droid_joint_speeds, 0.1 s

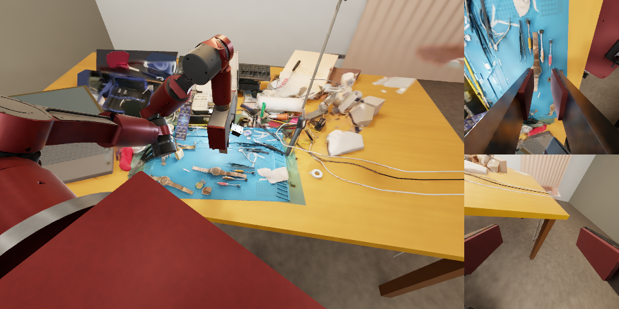R joints 74 -67 -79 -127 18 43 -8, 428 -425 89, 94 -1 -33, 9 -95 29, 92. L joints -133 -74 134 -127 -61 134 -17, 436 328 167, 0 -1 -100, -89 -46 1, 20. Torso joints 502. Base. Head 37 49. Camera 81 35 656, 53 39 -75, 60 -80 0

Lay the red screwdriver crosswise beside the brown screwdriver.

[0.00, 0.00, 0.00, 0.00, 0.00, 0.00, 0.00, 0.00, -0.02, 0.04, 0.04, 0.00, -0.01, -0.04, -0.01, 0.78, 0.000, 0.000, 0.000, 0.00, 0.00, 0.00]
